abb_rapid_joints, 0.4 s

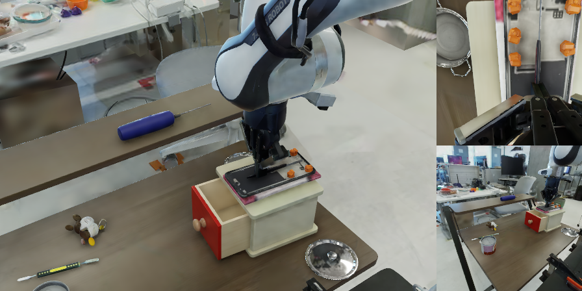R joints -37 35 20 -113 -20 145 -88, 584 -171 141, 0 0 -100, -100 8 0, 3. Camera 23 259 732, 68 -41 -60, -51 -86 0
MoveAbsJ [-36.5,34.7,20.3,-112.9,-20.2,144.6,-87.6], vmax, fine, tool0;
g_MoveTo 2.6;

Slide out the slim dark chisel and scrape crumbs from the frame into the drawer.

MoveAbsJ [-36.9,34.5,20.7,-113.0,-20.0,144.2,-87.8], vmax, fine, tool0;
g_MoveTo 42.6;
